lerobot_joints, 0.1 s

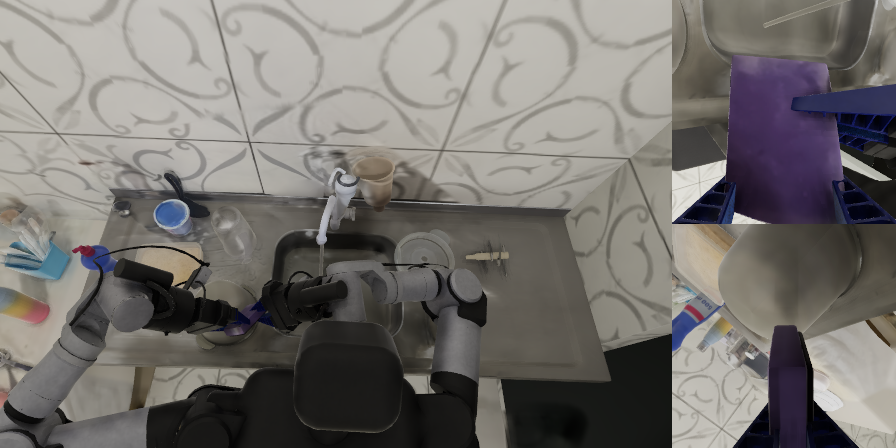R joints -85 -33 49 -123 -77 63 60, 234 189 227, 5 73 -68, -69 -47 -55, 17. L joints 59 90 89 -133 142 77 51, 200 215 252, 10 -56 -82, 11 -82 57, 59. Camera 0 1 1128, 48 0 -88, 4 -100 2
{"right_j1.pos": -84.9, "right_j2.pos": -33.3, "right_j3.pos": 48.8, "right_j4.pos": -122.5, "right_j5.pos": -77.1, "right_j6.pos": 63.1, "right_j7.pos": 60.2, "right_grip.pos": 16, "left_j1.pos": 58.7, "left_j2.pos": 89.9, "left_j3.pos": 88.6, "left_j4.pos": -133.1, "left_j5.pos": 141.9, "left_j6.pos": 77.4, "left_j7.pos": 50.8, "left_grip.pos": 57}

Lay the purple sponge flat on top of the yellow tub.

{"right_j1.pos": -84.9, "right_j2.pos": -33.3, "right_j3.pos": 48.8, "right_j4.pos": -122.5, "right_j5.pos": -77.1, "right_j6.pos": 63.1, "right_j7.pos": 60.2, "right_grip.pos": 16, "left_j1.pos": 58.7, "left_j2.pos": 89.8, "left_j3.pos": 88.7, "left_j4.pos": -133.2, "left_j5.pos": 141.9, "left_j6.pos": 77.3, "left_j7.pos": 50.7, "left_grip.pos": 52}
